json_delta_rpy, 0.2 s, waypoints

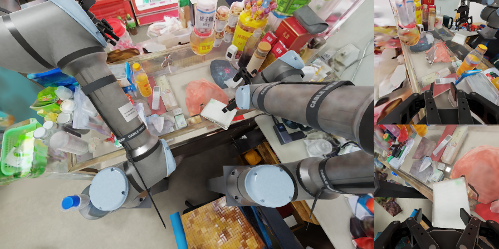R 350 -190 98, -10 52 -85, 71 -56 -42, 88. L 689 359 190, -20 -71 -67, -98 13 15, 42. Camera 8 11 737, 37 -1 -93, -2 -100 1

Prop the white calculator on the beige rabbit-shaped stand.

{"right": {"position": {"x": -14.1, "y": -11.0, "z": 1.4}, "rotation": {"roll": 3.8, "pitch": 4.3, "yaw": -9.8}}}
